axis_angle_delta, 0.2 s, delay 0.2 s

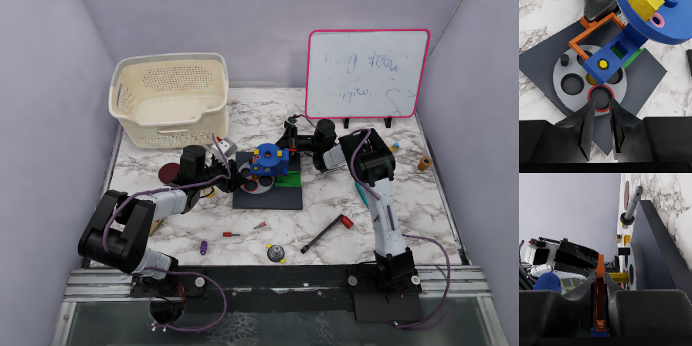R 400 8 76, 3 100 1, 0 1 -100, 10. L 300 96 89, 49 -78 -39, -71 -62 34, 20. Camera -168 55 940, 49 -1 -87, -1 -100 1

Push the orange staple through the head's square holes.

right position: -1.7 -0.2 -0.1; rotation: 0.01 -0.04 -1.00 0.9; gripper: 0.0
left position: 0.0 0.0 0.0; gripper: 1.9
